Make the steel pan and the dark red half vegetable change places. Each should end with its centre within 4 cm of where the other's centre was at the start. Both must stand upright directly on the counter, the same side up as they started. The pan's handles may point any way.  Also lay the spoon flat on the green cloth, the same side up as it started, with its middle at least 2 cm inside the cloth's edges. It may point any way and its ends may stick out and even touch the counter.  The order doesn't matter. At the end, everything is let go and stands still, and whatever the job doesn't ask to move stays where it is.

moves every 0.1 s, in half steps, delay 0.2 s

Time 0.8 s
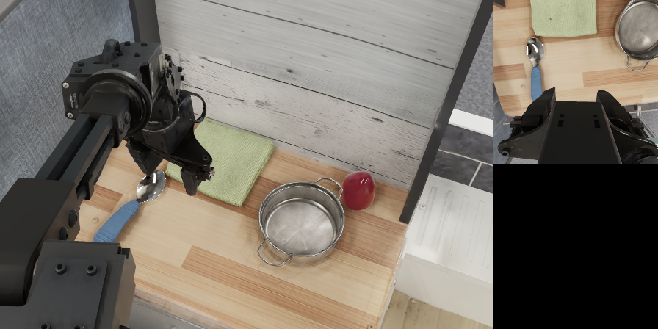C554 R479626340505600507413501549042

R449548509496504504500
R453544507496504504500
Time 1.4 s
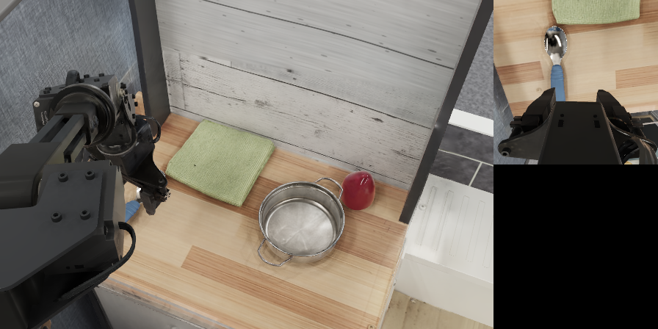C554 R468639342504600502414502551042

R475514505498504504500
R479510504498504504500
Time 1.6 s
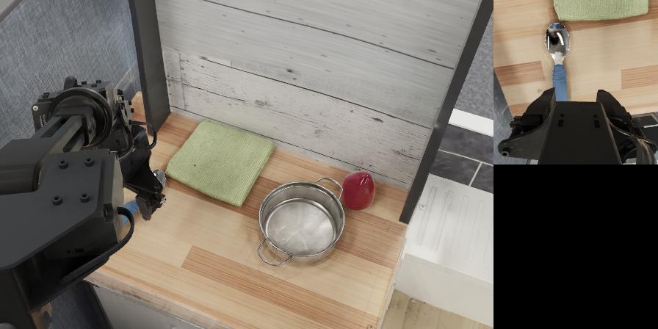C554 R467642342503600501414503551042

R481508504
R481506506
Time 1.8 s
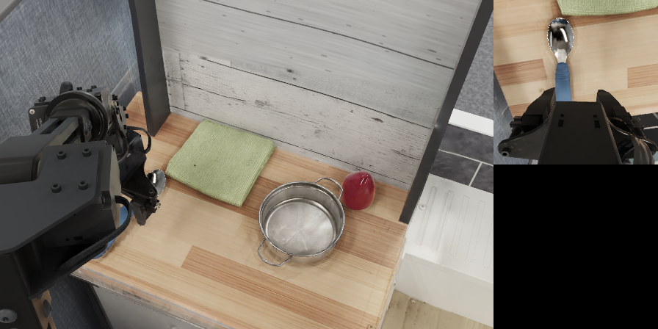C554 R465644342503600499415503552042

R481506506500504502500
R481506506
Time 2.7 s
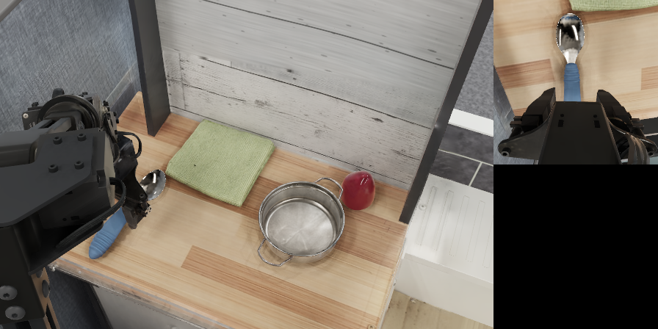C554 R462647343503600499415503553042

R498496502
hold
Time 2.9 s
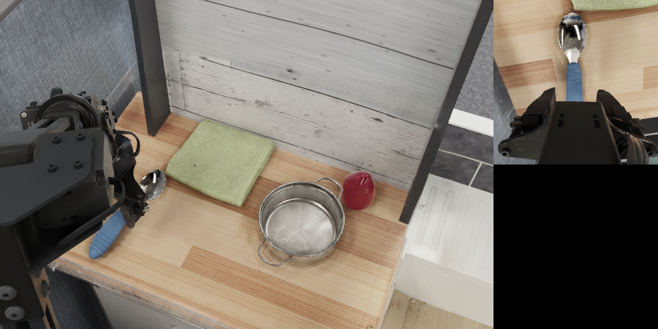C554 R462647343502600499415503553042

hold
hold
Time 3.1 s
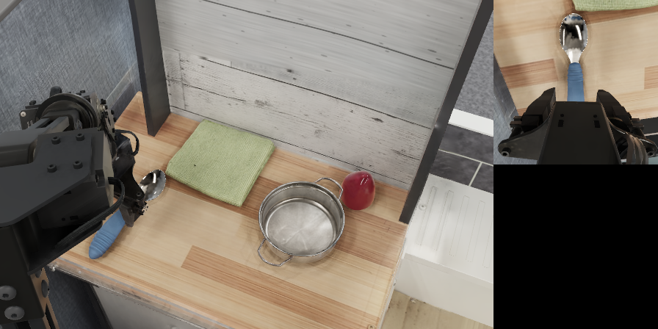C554 R462647344502600499415502553042

hold
R500526496
R500546496
R501550492
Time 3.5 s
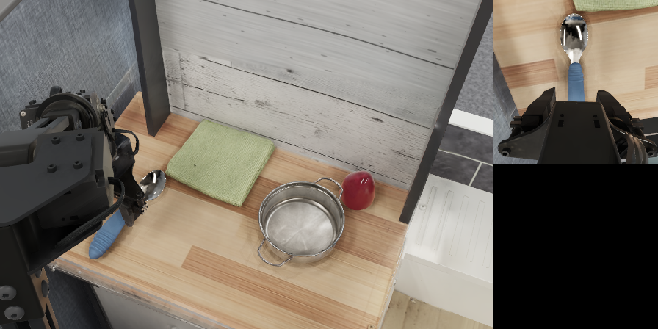C554 R462647344502600500415501553042

R503532490496500502460
R503512494498500502460
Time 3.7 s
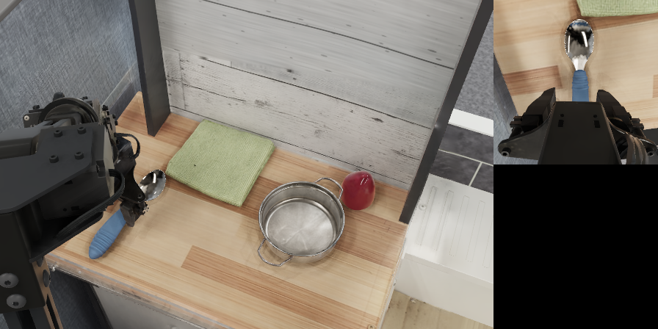C554 R461651345501600502415500553042

R502504496498500500473
R502504498498498500480
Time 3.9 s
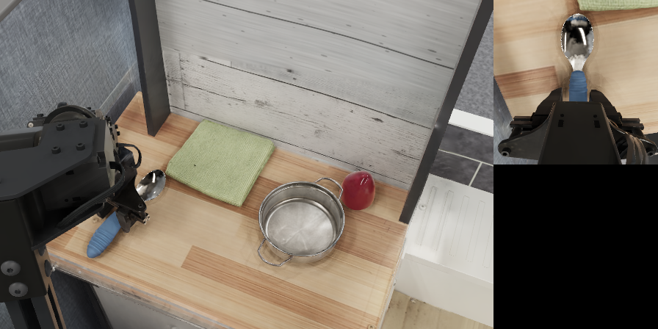C554 R461653344501600501416500554024

R502504496498498500480
R504504496498500498480
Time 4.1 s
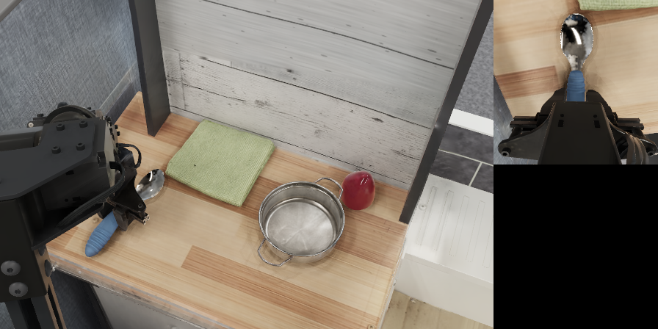C554 R461653344500600501416500554021

R513474505
R523442513
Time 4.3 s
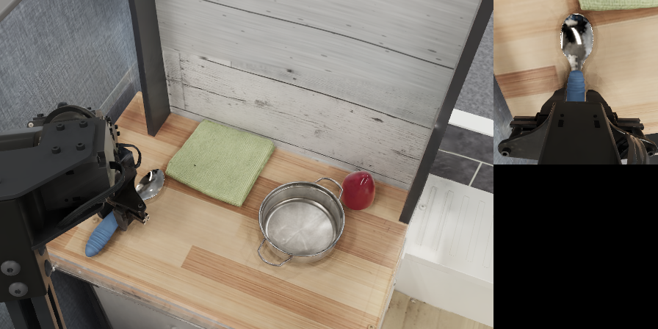C554 R461653344500600501416500554021

R519452512
R510474515508500501490
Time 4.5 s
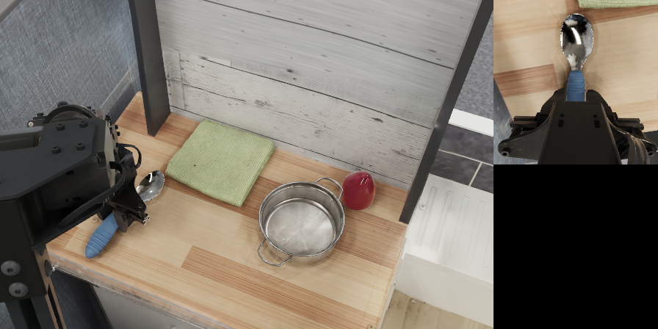C554 R462652343501600497415502553021

R504492504
R504494502
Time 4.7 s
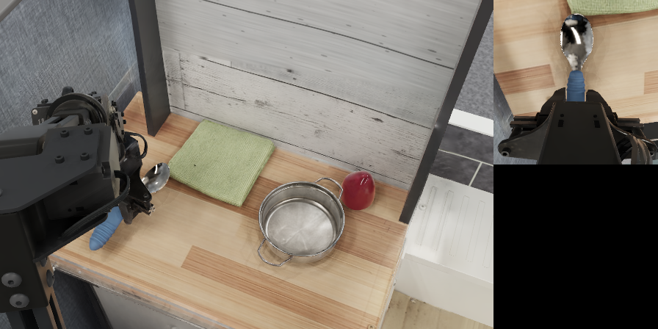C554 R463649344501600497416502553021

R504492502
R504494504
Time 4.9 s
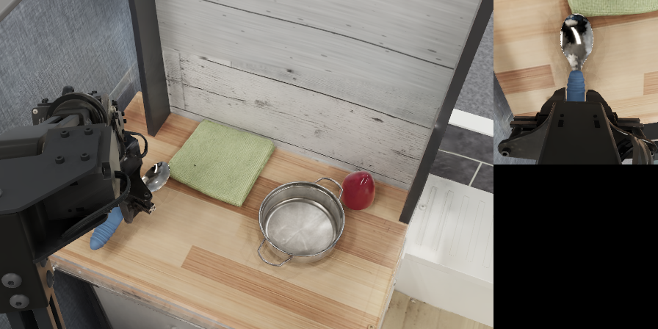C554 R463649344501600497415502553021

R502496504
hold
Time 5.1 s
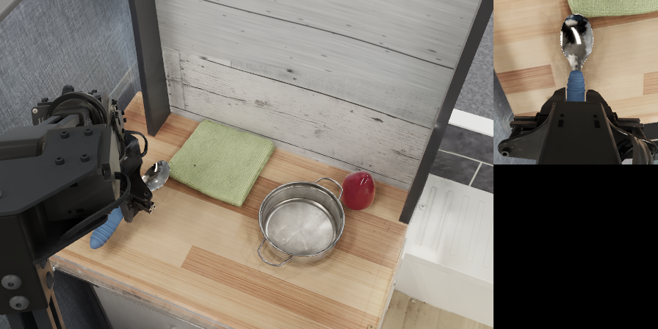C554 R463648344501600498415502553021

hold
R524496519500512500490
R548494537500524500490
R561496547500530500490
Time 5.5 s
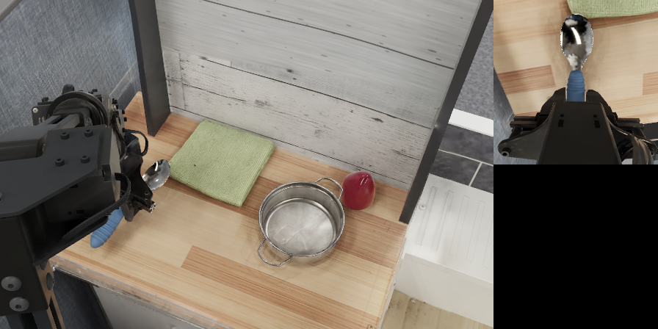C554 R463648344501600498415502553021

R556502538498534500490
R547506533496540500490
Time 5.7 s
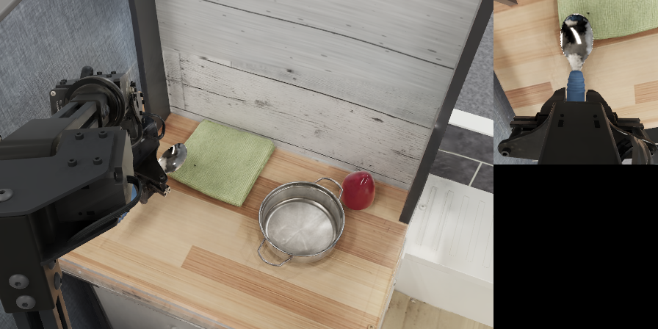C554 R469645350501600501420500560021

R544506535498542500490
R544508535498540500490
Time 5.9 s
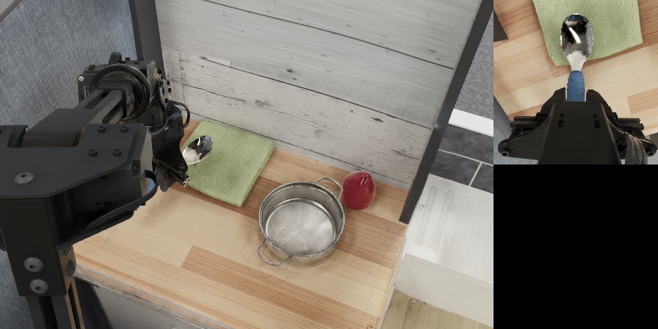C554 R475645354501600501429500570021

R528508519498524502490
R522510516498522502490
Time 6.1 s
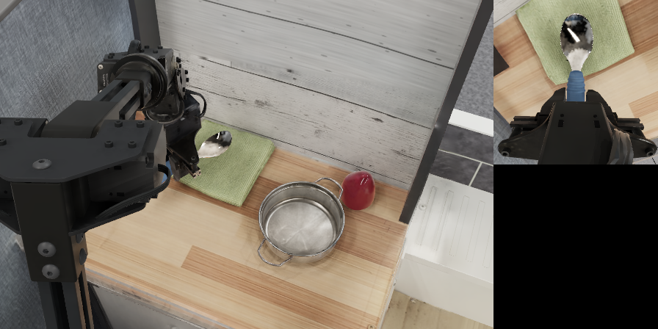C554 R479645358501600501440500580021

R524512519498526500490
R526512521498526500490
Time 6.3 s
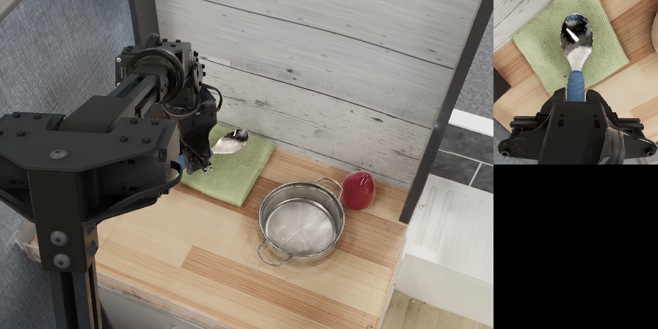C554 R482645360501600501447500585021

R517510510498516500490
R508516505498510500490
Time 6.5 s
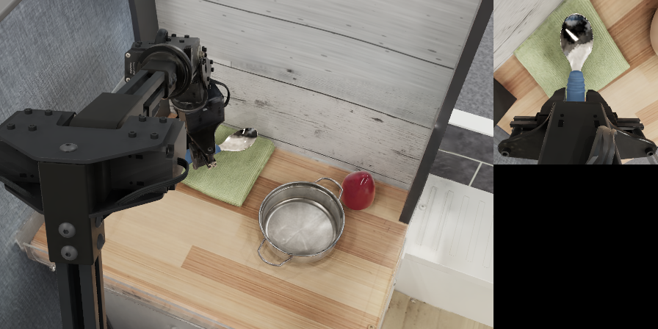C554 R484646362501600501455499589021

R502522502498510500490
R500524502498510502490
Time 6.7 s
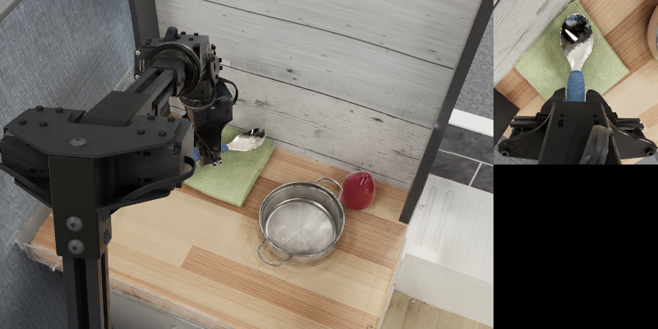C554 R486646363501600501459500591021

R500520500498510502490
R502520502500510500490
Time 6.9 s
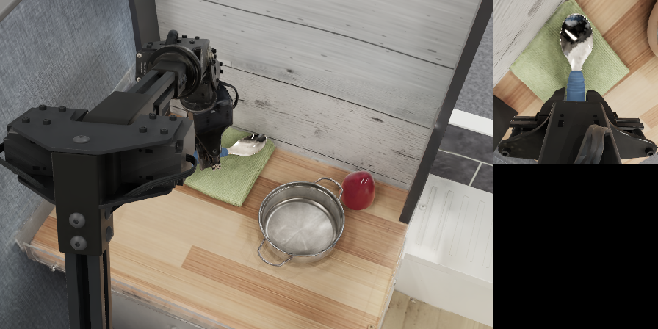C554 R486648362501600499462501593021

R502520504500510500490
R502520502498510500490
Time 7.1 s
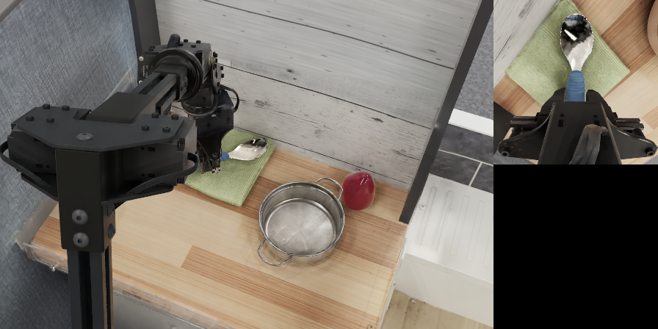C554 R486649362501600499464501593021

R500514502500506500514
R500508502500502500513
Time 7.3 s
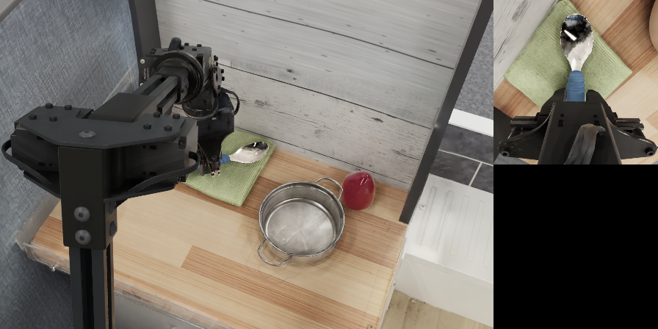C554 R486651362500600499468501595021

R500506502500502500510
R500506500
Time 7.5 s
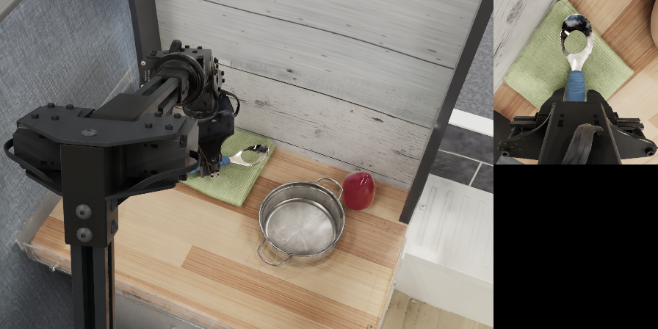C554 R486651363501600499469501595022

R500506500
R500506500
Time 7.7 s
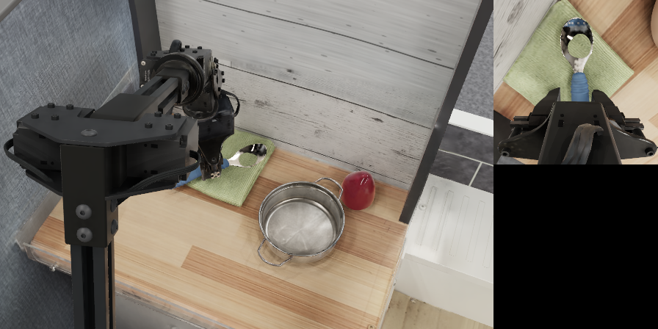C554 R486651363501600499469501595032

R500506500
hold
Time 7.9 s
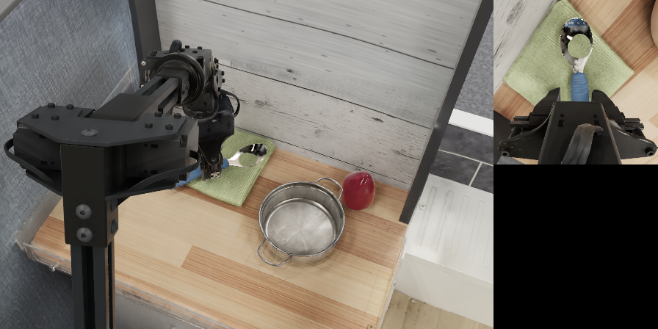C554 R486652363501600499469501595032

hold
hold
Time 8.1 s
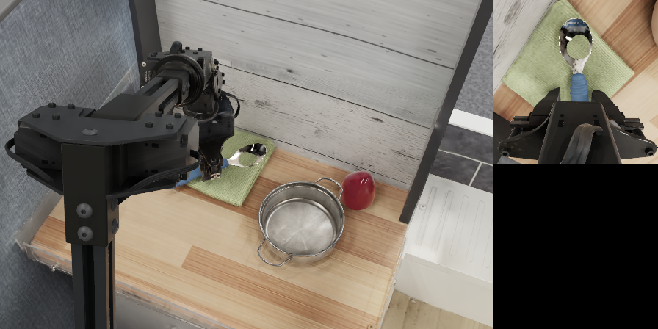C554 R486652363500600499470501595032

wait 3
R508468503
R517436506
R542440499504490496519
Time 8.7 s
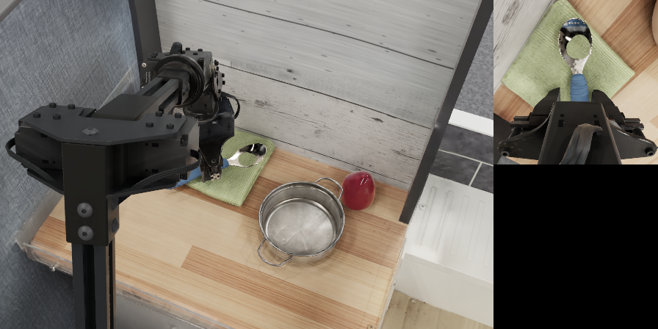C554 R486652363500600499470501595032

R563456491507478493519
R570468481505478492510
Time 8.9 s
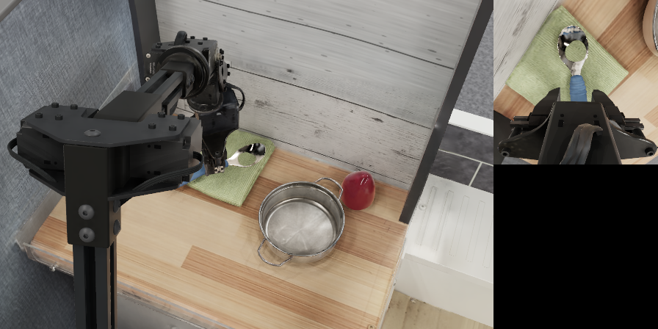C554 R488648363500600498469502595036

R548480487503488494500
R546486485503486492500
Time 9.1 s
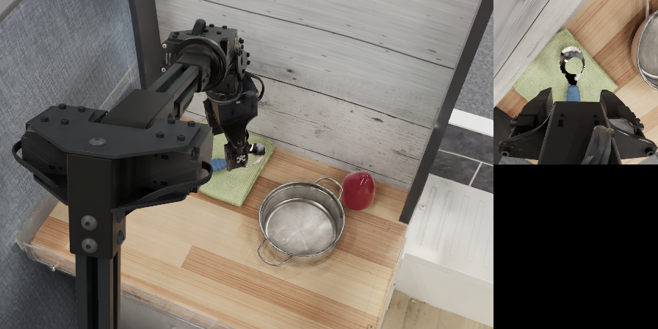C554 R495644363502600501462500592049

R558490480505476490500
R571486479507476491500
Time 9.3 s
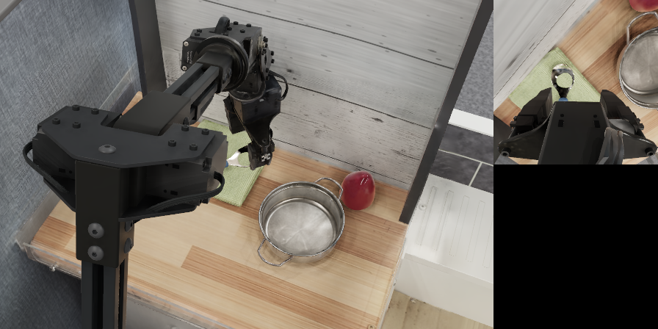C554 R500642362504600502458500591049

R550490485503488494500
R548492485503488494500
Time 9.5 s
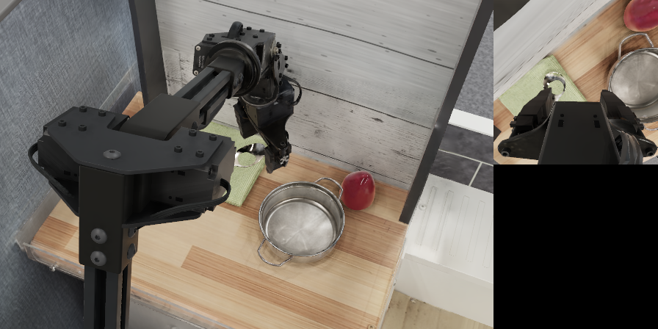C554 R505641360506600504449499586049

R560494482505478490500
R564494481505478490500
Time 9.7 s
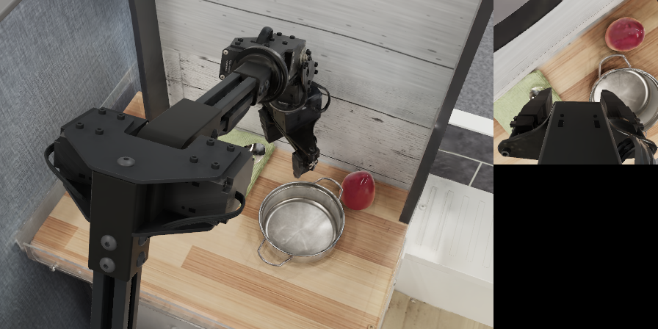C554 R511641359508600506446499584049

R550494481503488494500
R538500488502488496500
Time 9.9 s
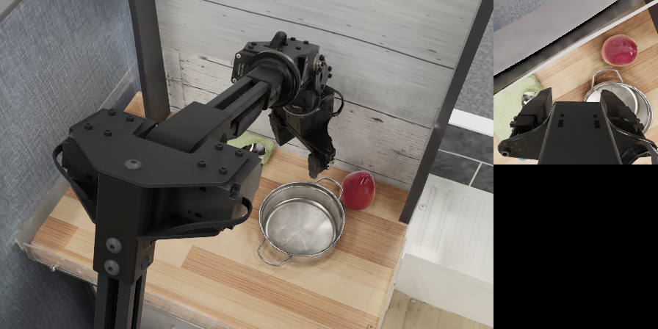C554 R516641358510599508439499579049

R533506492502486496500
R529508491502488496500
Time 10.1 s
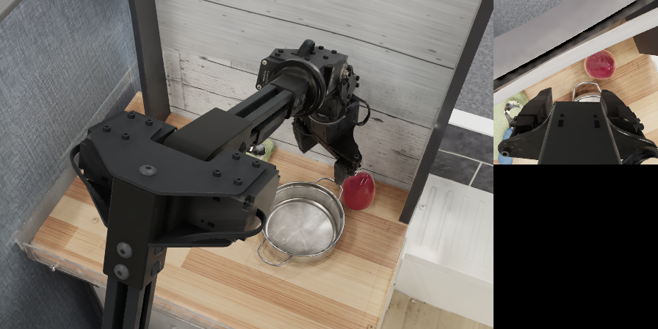C554 R521641356511599509437500578049

R527504491502492496500
R521504494502494498500
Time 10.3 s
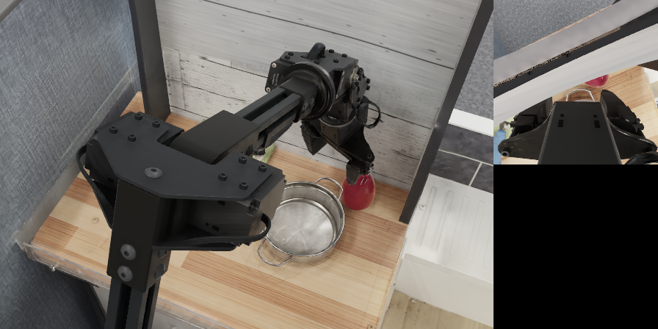C554 R525641355513598512431501573049

R515506496500494500500
R513506495500494498500
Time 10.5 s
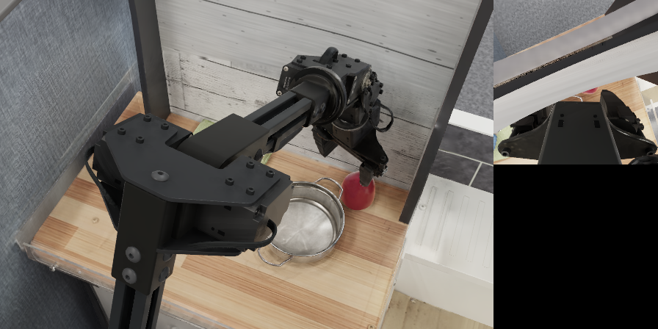C554 R527640355515598513430501571049

R511506495
R510506497502494500500
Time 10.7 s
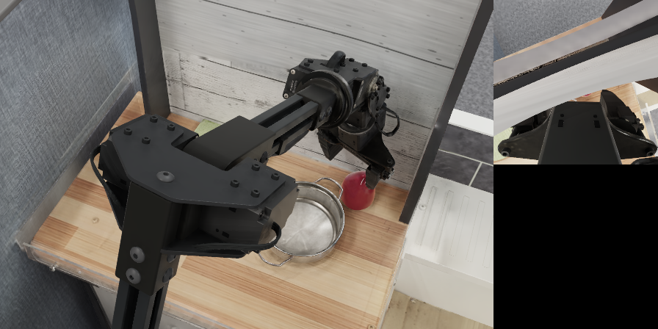C554 R529641354515598513428502570049

R514504498502494500500
R508504497
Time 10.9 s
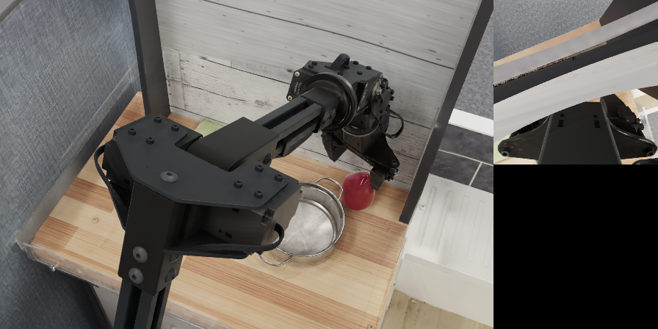C554 R531641354516598514427502568049

hold
hold
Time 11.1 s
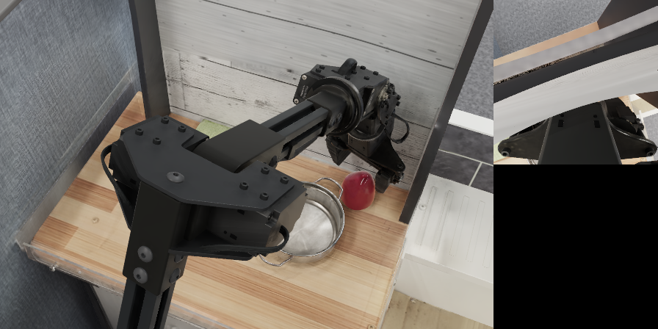C554 R532642353515598514426502567049

hold
hold
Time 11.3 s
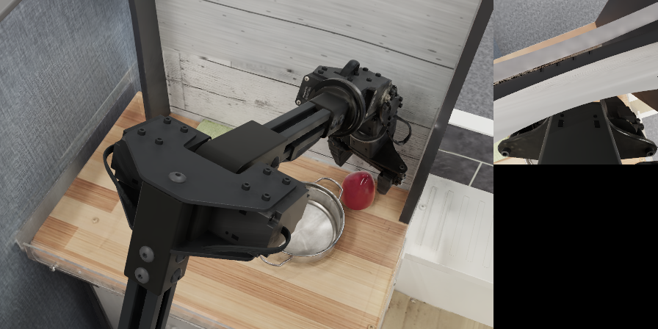C554 R532642353515598514426502567049

hold
hold
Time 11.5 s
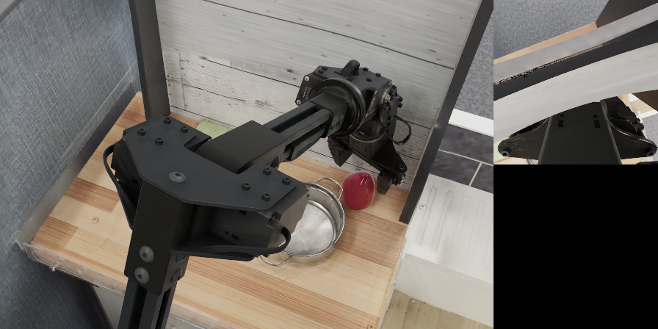C554 R532642353515598515426501567049

R499528506
R499552508
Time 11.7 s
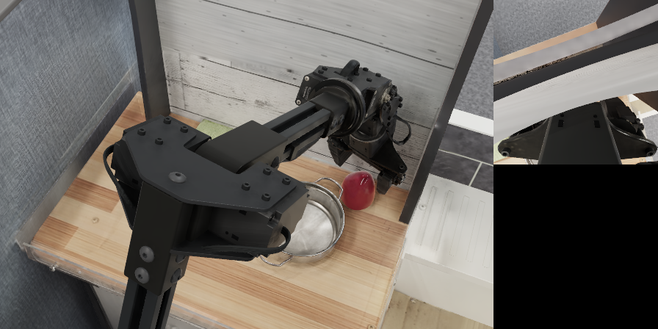C554 R532642353515598515426501567049

R497560506
R496542504
